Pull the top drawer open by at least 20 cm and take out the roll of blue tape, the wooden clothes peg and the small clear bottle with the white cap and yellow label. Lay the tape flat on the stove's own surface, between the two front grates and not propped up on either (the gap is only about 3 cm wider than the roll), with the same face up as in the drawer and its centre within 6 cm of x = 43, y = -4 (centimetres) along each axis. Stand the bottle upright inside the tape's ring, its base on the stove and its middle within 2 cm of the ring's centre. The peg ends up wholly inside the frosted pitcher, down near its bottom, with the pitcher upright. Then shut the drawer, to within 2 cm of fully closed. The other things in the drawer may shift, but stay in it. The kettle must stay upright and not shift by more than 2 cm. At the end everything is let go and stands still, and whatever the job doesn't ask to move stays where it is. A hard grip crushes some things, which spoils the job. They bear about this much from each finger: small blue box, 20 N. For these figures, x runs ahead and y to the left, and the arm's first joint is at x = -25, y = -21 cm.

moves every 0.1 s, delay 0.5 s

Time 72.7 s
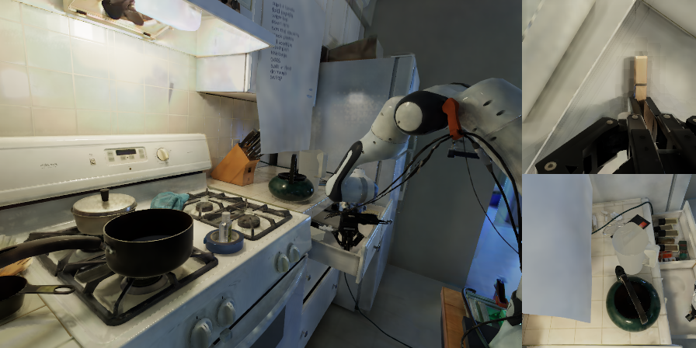C513 R597633488500599484400499499009e609488411

R504446500498500497491
R505469497498500497491
R506488495498500496491
R506498494498500496491
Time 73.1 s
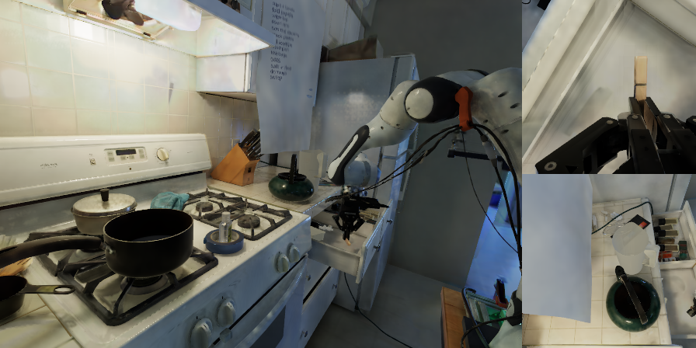C513 R597616493498599485400498499009e613481406

R507500494498500495491
R506500495498500495491
R505500496498500496491
R503500498
